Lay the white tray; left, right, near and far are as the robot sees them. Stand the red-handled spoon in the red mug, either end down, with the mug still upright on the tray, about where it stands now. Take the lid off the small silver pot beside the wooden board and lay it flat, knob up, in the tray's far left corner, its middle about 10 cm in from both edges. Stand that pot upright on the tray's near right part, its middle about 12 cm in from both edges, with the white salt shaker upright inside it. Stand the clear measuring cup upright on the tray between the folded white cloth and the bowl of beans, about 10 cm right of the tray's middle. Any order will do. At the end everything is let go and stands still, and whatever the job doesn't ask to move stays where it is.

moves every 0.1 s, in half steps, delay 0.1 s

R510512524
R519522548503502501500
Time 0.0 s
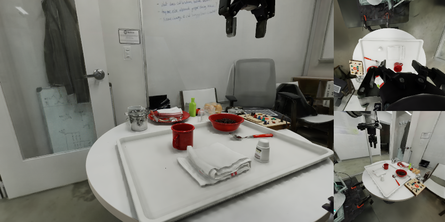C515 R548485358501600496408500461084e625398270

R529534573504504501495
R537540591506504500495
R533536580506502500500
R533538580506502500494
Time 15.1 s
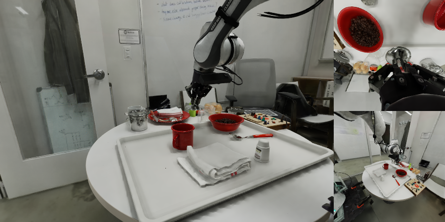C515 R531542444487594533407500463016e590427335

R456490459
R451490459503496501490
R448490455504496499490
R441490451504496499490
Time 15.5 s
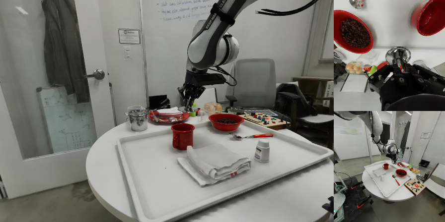C515 R522542437485594532409500459016e587426332

R452490460
R450490459503498501490
R450490459503496501490
R442490455503496501490
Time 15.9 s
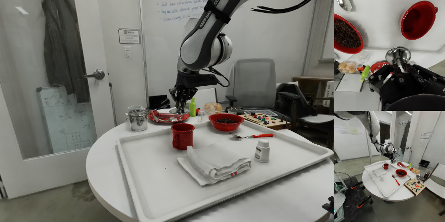C515 R512542429484594532410500456016e584425329

R455492464
R450492459503496501490
R445492458503496501490
R438492454503496501490
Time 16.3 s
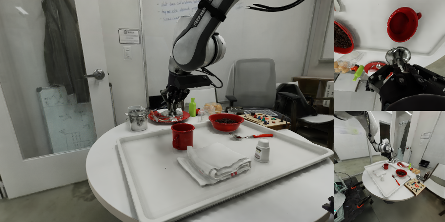C515 R503542422483593531412500452016e581425326

R454492466
R449496465502496499490
R446500467502494499490
R449502470
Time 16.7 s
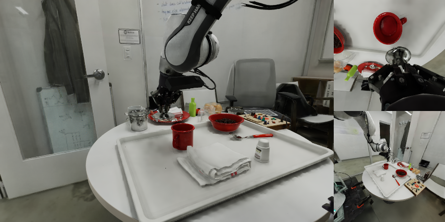C515 R495542415481593530414500449016e578425324

R439510467502496499490
R432520464502494499490
R445520477
R447538483502496499490
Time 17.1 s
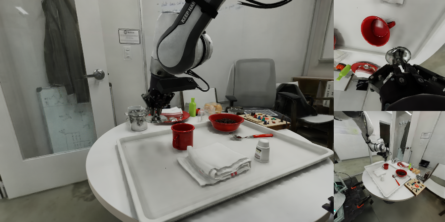C515 R487543407480593530417500445016e575426321

R448556489503496501490
R444570488503496501490
R453556498
R459564504
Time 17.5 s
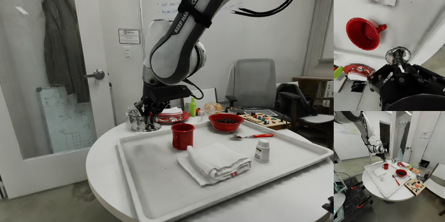C515 R481550401480594528419500442016e571430321

R466562513505498503490
R471564515
R474560517
R476552516503500503490
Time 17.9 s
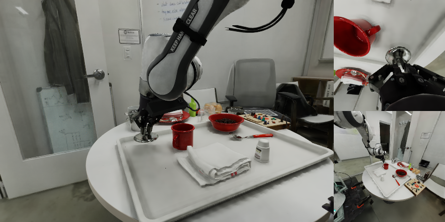C515 R478559399480594528420500440016e567435323

R479534519
R481526520
R481522520
R483522518
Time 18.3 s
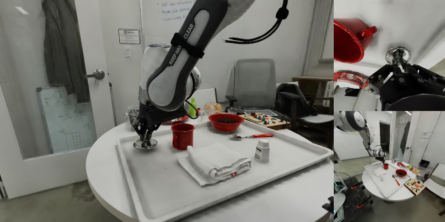C515 R477565399479594528420500440016e565440324

R484524517
R484524517
R486524517
R486522517
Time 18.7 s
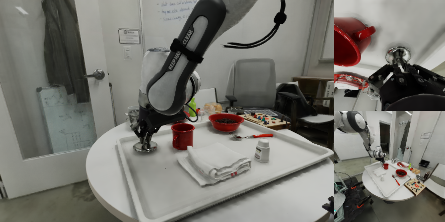C515 R477568399479594527420500439016e564441325

R486516517
R487512519
R487506519
R487504519
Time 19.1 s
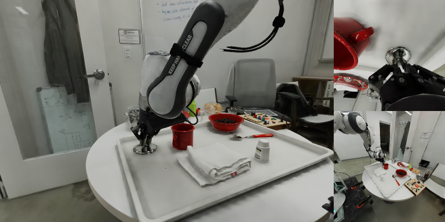C515 R477570399479594527421500439016e564443325

R487504519
R489504518
R490506516
R493506511
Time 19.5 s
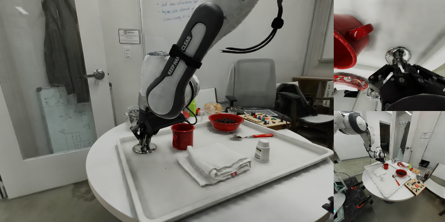C515 R476570400479594528420500440016e563444325

R495504504
hold
hold
hold
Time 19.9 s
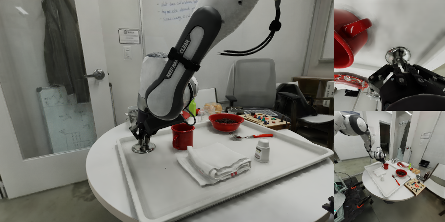C515 R475570401478593529420500440016e563445325

hold
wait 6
R501502497500500500520
R501502497500500500520
R501502497500500500520
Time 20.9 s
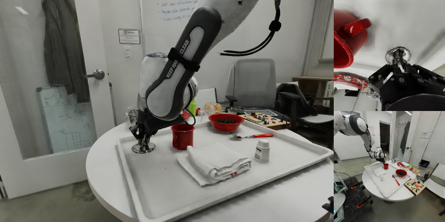C515 R475570401478593529420500440020e563445325

R502498499500500500512
R503494501
R501492502
R501492502
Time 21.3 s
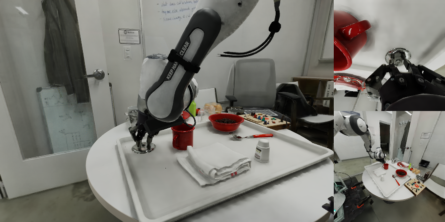C515 R475571401478593529420500440036e562445325

R501492502
R501492502
R501494502
R503494501
R503494501
R503468501
R504446499
R514416498496510501500
R526398496490522501500
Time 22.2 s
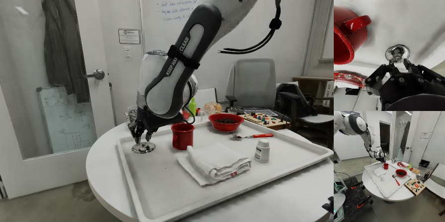C515 R474567402477592530420499441036e563443325

R557398495485534500500
R582404493480540502500
R595434489478542503500
R601460487478542503500
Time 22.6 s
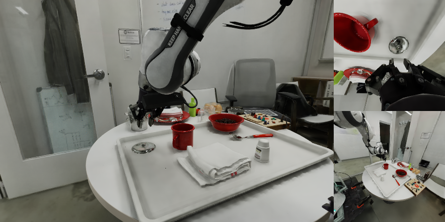C515 R479551405479593531412495453036e568433322

R600482486476544505500
R596494485476546505500
R598498486475548506500
R599496488475550506500
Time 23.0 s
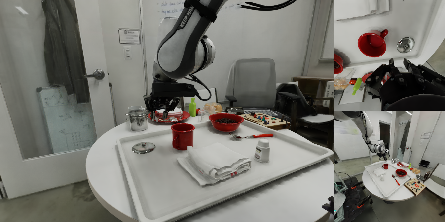C515 R492547406482595527404489475036e575426320

R601496489477548507500
R604494491477546507500
R582496487481536506500
R581496485481536506500
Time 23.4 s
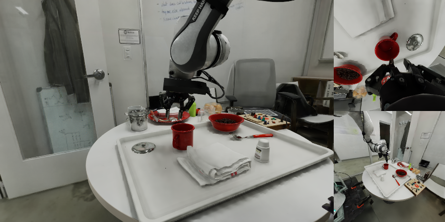C515 R507547408485596523401484499036e580421320

R584498487481538506500
R571498484481532506500
R576498489481534506500
R581496490481536508500
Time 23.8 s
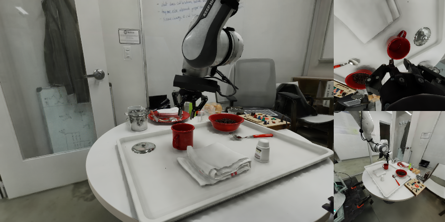C515 R519547409486597520403482517036e584418320

R570496489483532507500
R574496489481532508500
R579496490480536508500
R566496490481532508500
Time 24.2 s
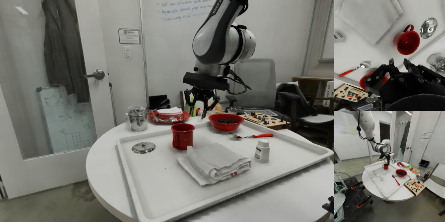C515 R531547410486598517408481535036e589416320

R571496493481534508500
R575498491481536508500
R562498489483530507500
R568500491481532508500
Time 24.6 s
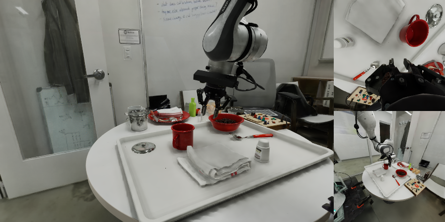C515 R543547412486598513416481551036e593414320

R573500492482536510500
R560500492484532509500
R565502494482534510500
R569502493482536510500
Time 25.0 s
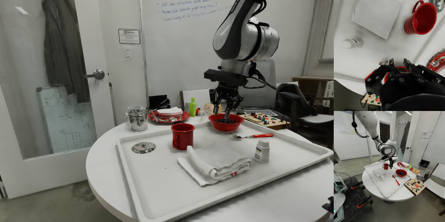C515 R555548413486598510426482565036e597413321

R556502493484530509500
R561504496482532510500
R566506496483536512500
R553504496485532511500
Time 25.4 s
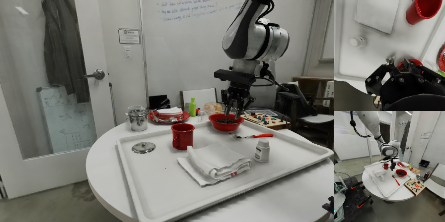C515 R566550414485599507439485578036e600412322

R560506498485534511500
R563508499483536512500
R550508499485532511500
R557512501485534511500
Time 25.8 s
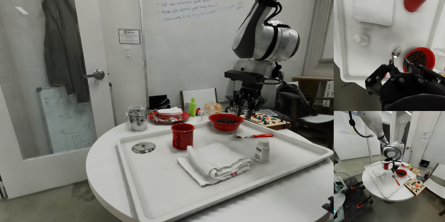C515 R578552414483598504454488588036e603412324

R560516504483536514500
R549516504485530511500
R548518506485530511500
R540520508487528510500
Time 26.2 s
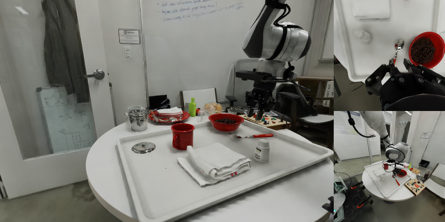C515 R589553415480598502470492595036e606412325

R533518511488526510500
R527518513488522510500
R513514515490516509500
R507512517492514509500
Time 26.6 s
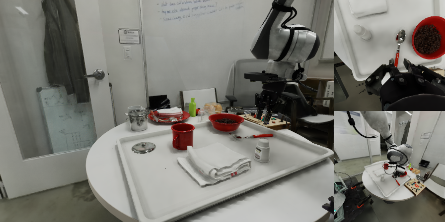C515 R597555414479598500482496598036e608413327

R501510516492512509500
R501510516492512509500
R501510516494510508500
R503510516495510510500
